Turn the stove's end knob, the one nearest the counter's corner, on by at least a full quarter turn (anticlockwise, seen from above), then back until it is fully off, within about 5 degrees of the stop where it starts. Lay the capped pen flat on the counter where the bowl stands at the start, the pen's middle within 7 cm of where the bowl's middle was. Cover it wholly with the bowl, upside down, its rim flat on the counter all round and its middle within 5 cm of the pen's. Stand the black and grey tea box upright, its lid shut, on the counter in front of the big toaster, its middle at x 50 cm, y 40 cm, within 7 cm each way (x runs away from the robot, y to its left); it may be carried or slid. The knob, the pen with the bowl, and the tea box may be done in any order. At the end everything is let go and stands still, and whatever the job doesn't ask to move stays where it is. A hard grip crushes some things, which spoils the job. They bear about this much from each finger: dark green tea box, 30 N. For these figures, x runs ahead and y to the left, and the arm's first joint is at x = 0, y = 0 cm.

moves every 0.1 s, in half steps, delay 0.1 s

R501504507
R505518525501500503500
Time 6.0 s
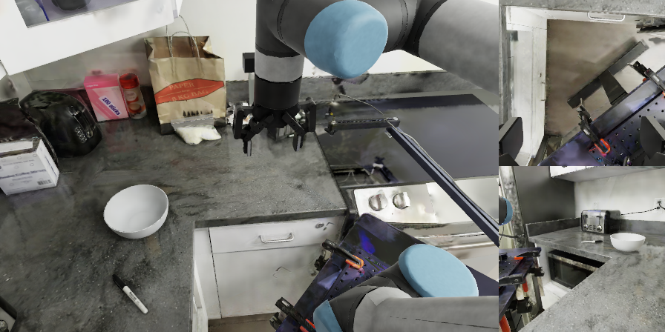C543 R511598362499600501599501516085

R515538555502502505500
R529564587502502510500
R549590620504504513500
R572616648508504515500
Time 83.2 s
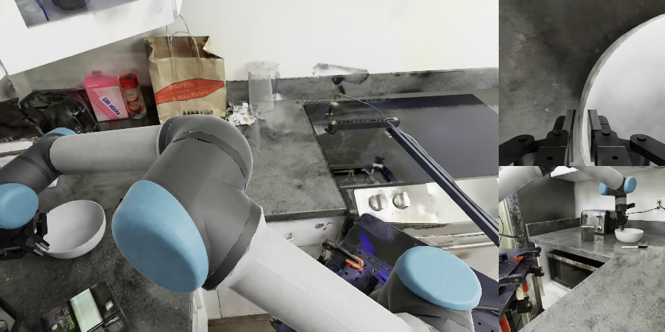C543 R375668355510598517551480584007

R500508500
R501508498
R501506498
R501506498
R501506498
R501506498
R502506496
R512476506495500502496
R521448515491500504496
R531436523481500511496
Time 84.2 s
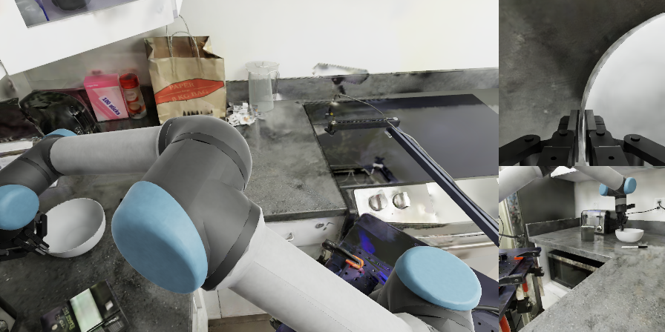C543 R375668356510598517551480584004

R535428529471500517496
R536426530460500525496
R535424532453500530496
R534424531450500532496
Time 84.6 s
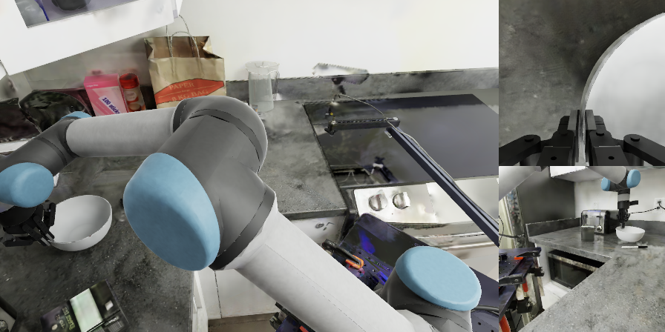C543 R379662359505600506552492585004

R534422531448500536496
R534424531448500536496
R534424531445500537496
R534426531445500537496
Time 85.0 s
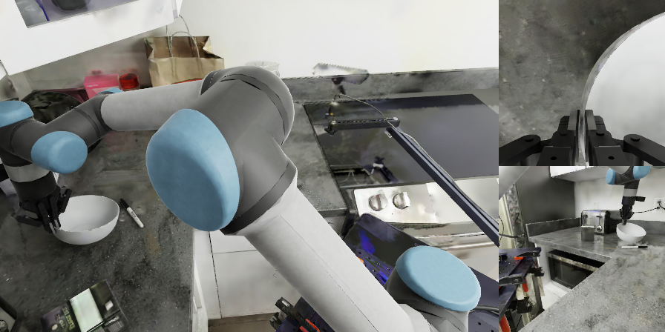C543 R384655362492598484551518584004

R534428534445500537496
R534430534445502537496
R534434534445502537496
R534436534445502537496
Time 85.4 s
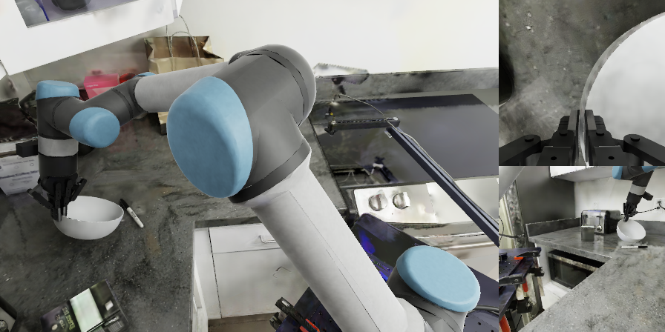C543 R388649366478589461547545576004

R537440533445502537496
R535444532448500536496
R534450531450500535496
R527456525459500528496
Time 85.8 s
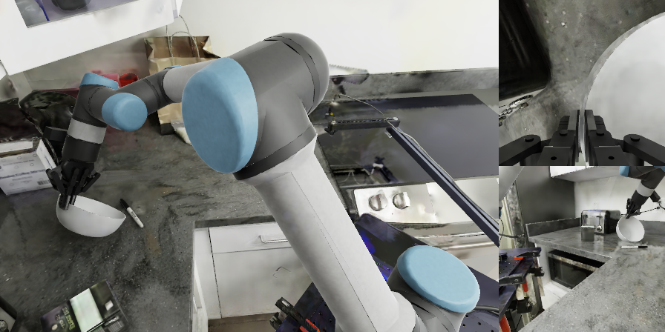C543 R392643370466574442539567563004

R527462527461502527496
R527466527459502526496
R524474524464502522496
R526478524463502524496
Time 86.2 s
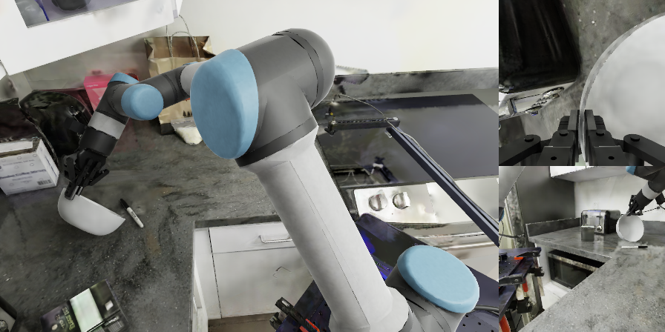C543 R395639373459560431531580551004

R527478527459502526496
R524480524466500523496
R525480526463500524496
R527480527460500525496
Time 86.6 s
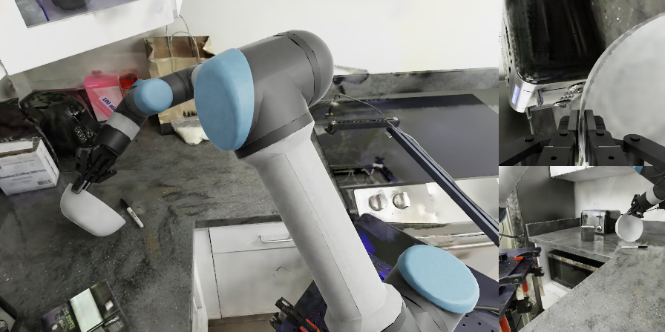C543 R399637376454544423523590537004

R521482524466502523496
R521490524466502523496
R521498524467502521496
R521502524467502521496
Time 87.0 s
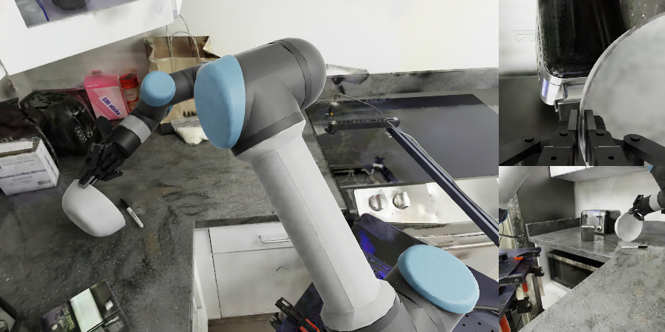C543 R402636379450525417513597521004

R517504520473502518496
R515506519477502515496
R513506518479502514496
R514508516479500514496
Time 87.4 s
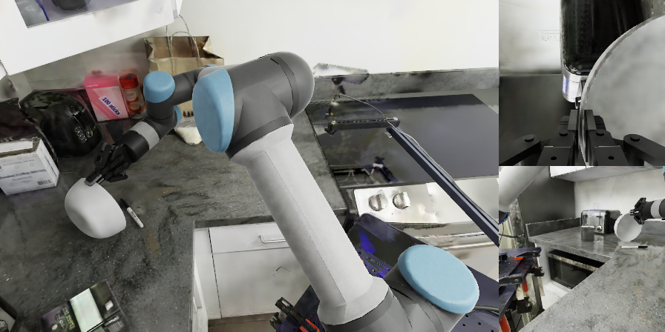C543 R405637381449511415506599509004

R512508515480500512496
R512508515483500511496
R511506513483500511496
R508504511487500507496
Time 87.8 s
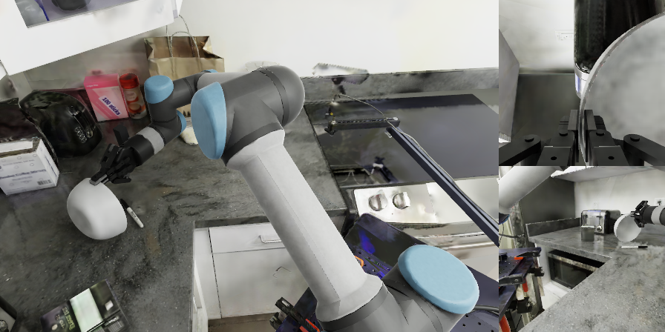C543 R406638383448502414501600501004

R507504508489500508496
R507504508490500506496
R507504508492500507496
R507504508492500507496
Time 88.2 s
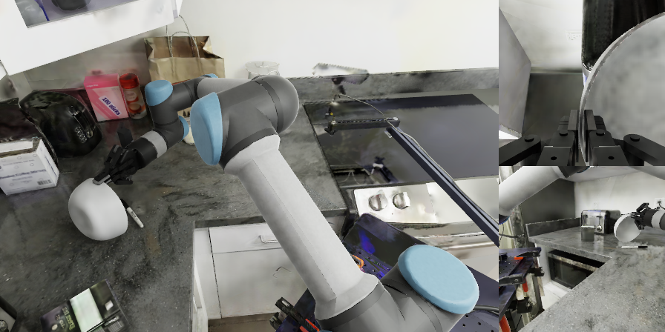C543 R407639384448495415498600495004

R505504507493500505496
R506502505493500505496
R504502505493500505496
R504502505494500504496
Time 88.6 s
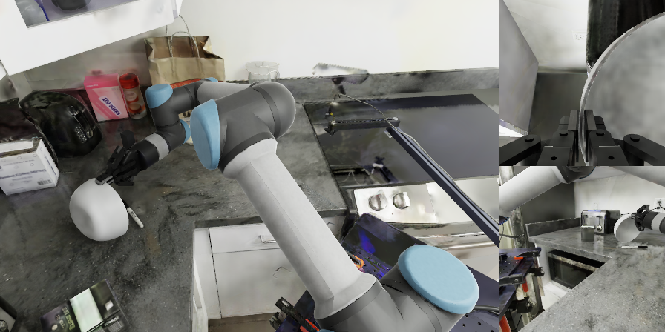C543 R408640385448491415495600492004

R504502505494500504496
R504502505494500504496
R504502505494500504496
R504500505494500504496
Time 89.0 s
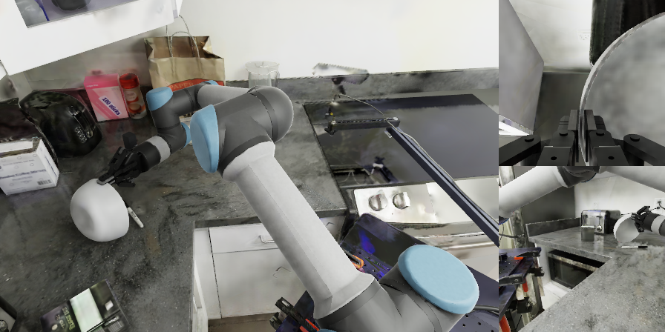C543 R409641385448487415494599489004

R504500505495500504496
R504500505495500504496
R504502505495500504496
R504502505495500504496
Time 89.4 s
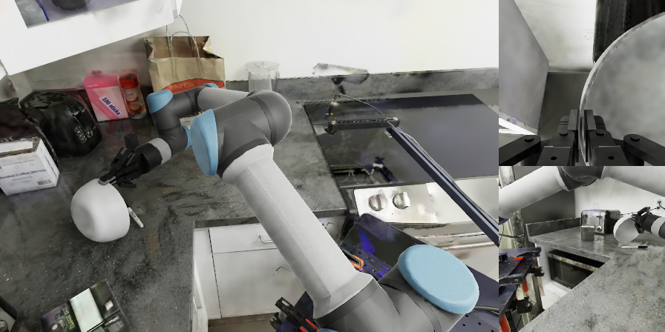C543 R409642386448485416492599487004

R504500505
R503500504
hold
hold
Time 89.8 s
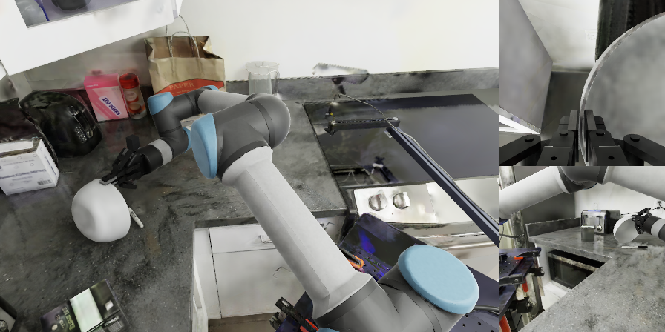C543 R410642386449482416491598485004

hold
hold
hold
hold
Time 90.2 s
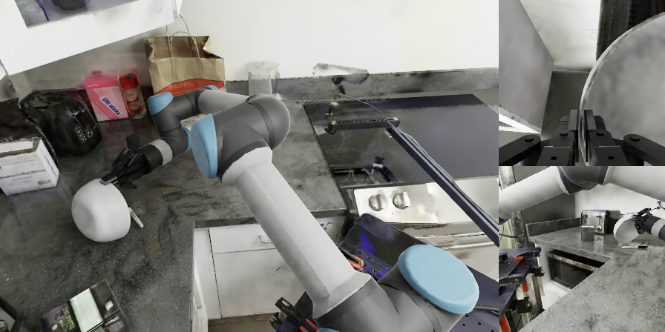C543 R410642386449482416491598485004

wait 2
R504504509
R511510519
R513512523
R517516529
R519518532
R521520533
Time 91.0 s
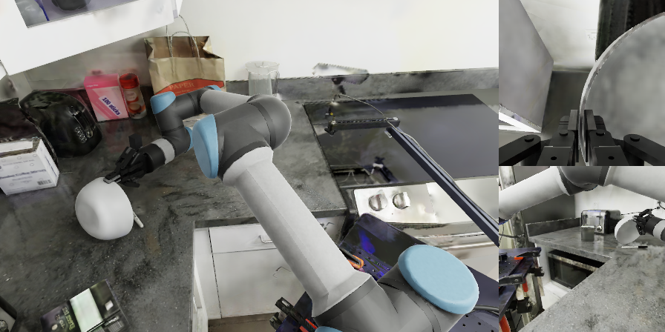C543 R411643389449482416491598485004

R520522535
R522526536501500498496
R522528536504500497495
R522530536507500495495
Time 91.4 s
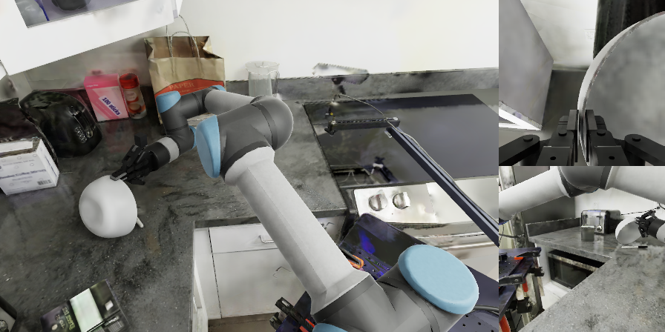C543 R414645393449482416491598485005

R520530535507500495494
R519530532511500492494
R516526531514500491493
R517522529516500490514
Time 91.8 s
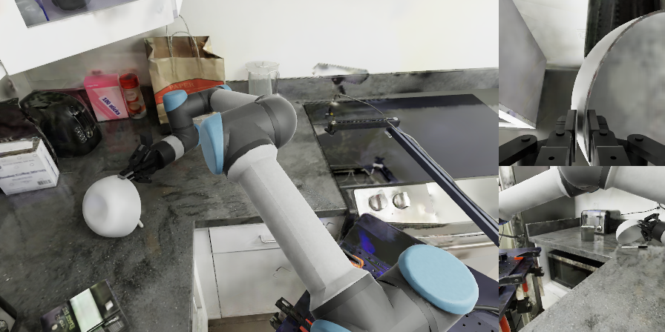C543 R417648397449486415493599488008

R515518528518500491513
R514516525519500489519
R513514523519500489519
R511512519519500489517
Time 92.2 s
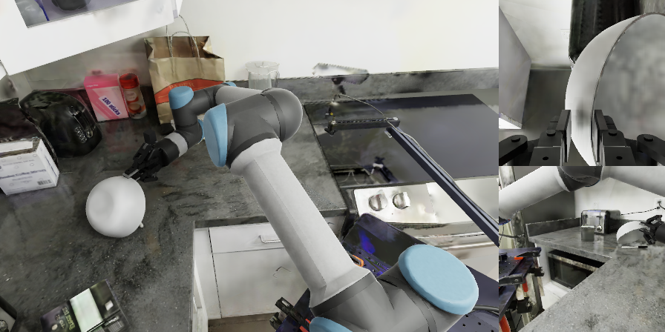C543 R418652400448494415497600494019

R510510516522500489514
R508510515522500489516
R509512514522500489515
R507514513522500489517
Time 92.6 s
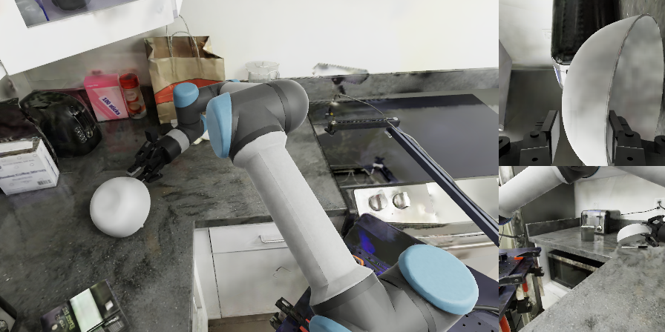C543 R420654402448503414502600502035

R506514510523500487516
R504516509524500488516
R503518508525500486516
R504518506525500486517
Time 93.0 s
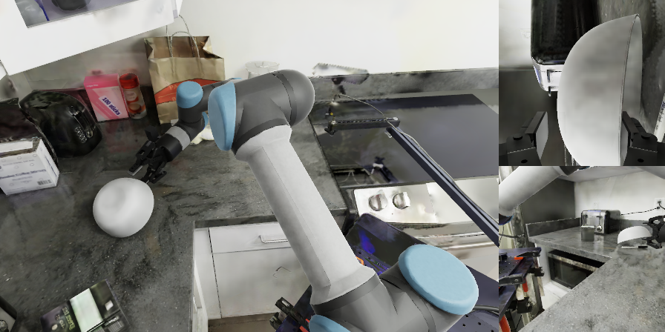C543 R421657404449514415508599511051

R502520505525502486517
R500520500526500484519
R497522496528500485517
R495524493529500483518
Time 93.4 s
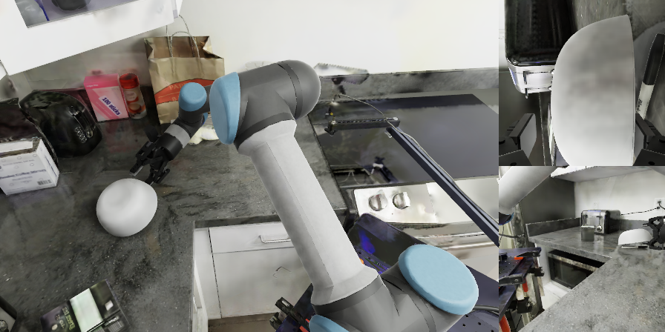C543 R421661405450525417514597521067

R493524492529500483517
R495526493531500484509
R497528496531500484508
R498528499528500485500
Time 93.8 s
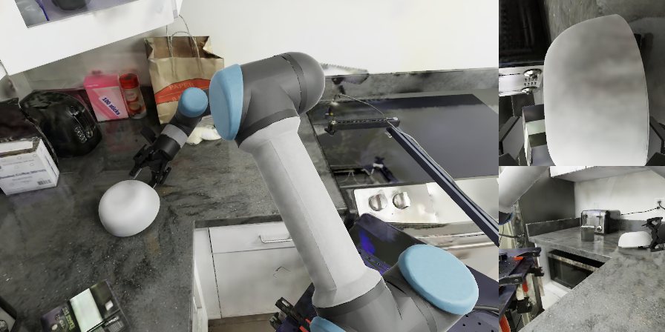C543 R421665404453538421521592532084

R499526502525500486500
R501522503522500489500
R501518503516500490500
R504510509512500495500
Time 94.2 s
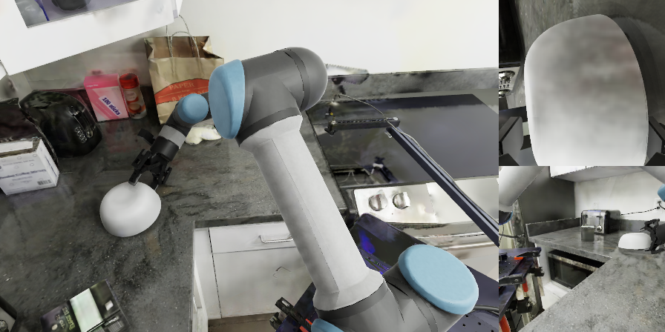C543 R421669404455549425526587542085

R508504515508500497500
R511498522
R515494528
R516492531
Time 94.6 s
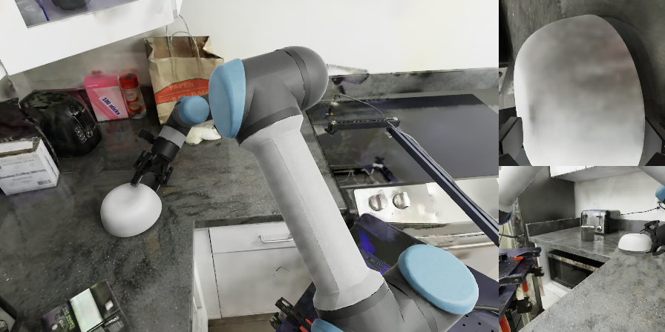C543 R422671406456553427528585545085

R518494532
R519496532
R519498532
R519496532
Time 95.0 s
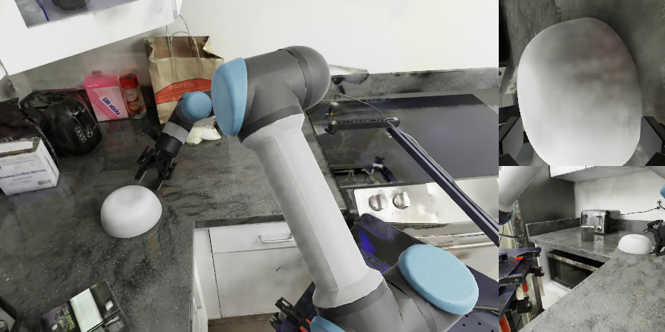C543 R424670410456553428528585545085

R521494533
R521480533
R521468533
R519428532
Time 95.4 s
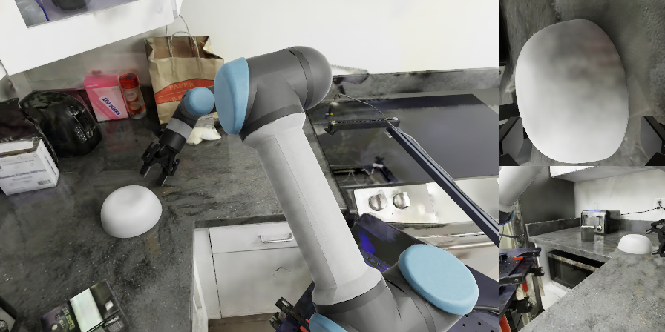C543 R426669414456553428528585545085

R517392529
R511400522
R508420515
R504448509
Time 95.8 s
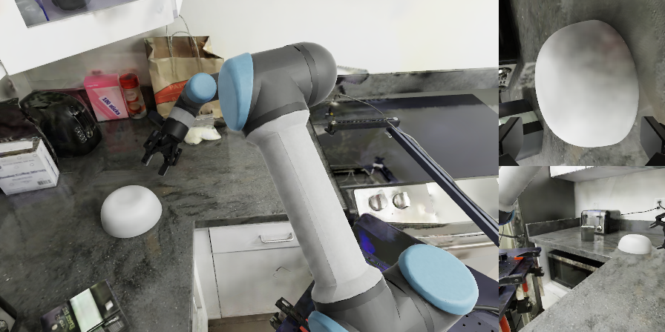C543 R429660417456553427528585545085

R503468504
R501482503
R500494500
hold
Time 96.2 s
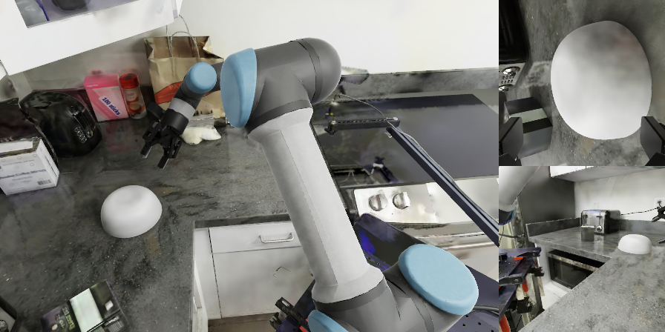C543 R429654418456553428528585545085

R498506499
R498508499
R499510497
R499508497
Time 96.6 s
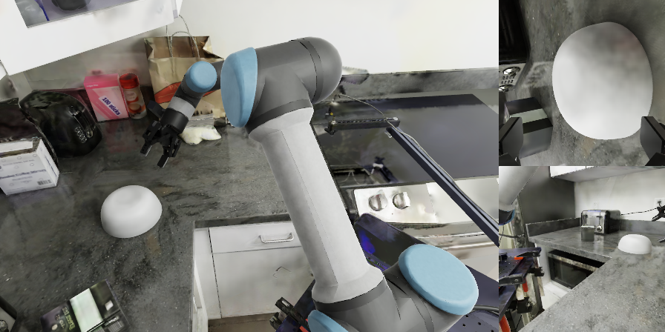C543 R429654418456553428528585546085

R499508497
R499506497
R499506497
R499504497
R499504497
hold
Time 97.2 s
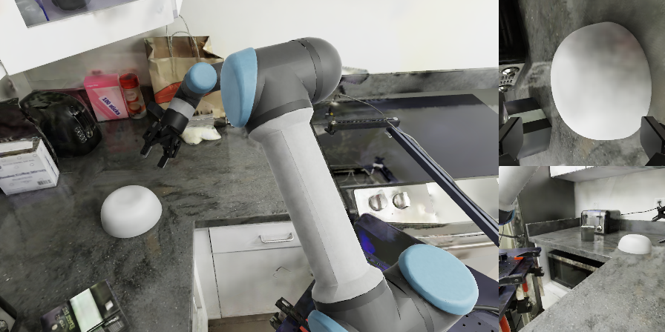C543 R429654418456553428528585546085

hold
hold
hold
hold
